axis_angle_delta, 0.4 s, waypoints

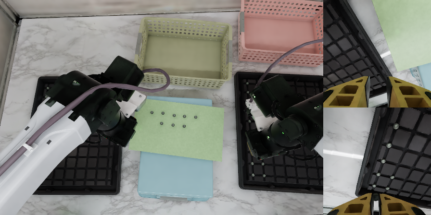R 224 -211 112, -6 -2 -100, 22 -98 1, 7. L 270 140 144, 2 -1 -100, -51 -86 -1, 18. Camera 145 32 694, 32 0 -95, -3 -100 -1

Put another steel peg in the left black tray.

right position: -0.1 -2.8 -2.6; rotation: 0.10 -0.35 -0.93 8.1; gripper: 0.2
left position: 1.9 -5.7 -0.2; rotation: 0.09 0.31 -0.95 4.2; gripper: 1.8
